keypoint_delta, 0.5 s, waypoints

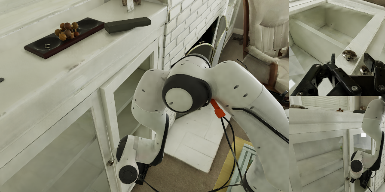R -104 975 596, -14 74 65, -34 58 -74, 59. Camera 1088, 0 67 74, 100 0 0

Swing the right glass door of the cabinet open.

R486532527496499503492503495
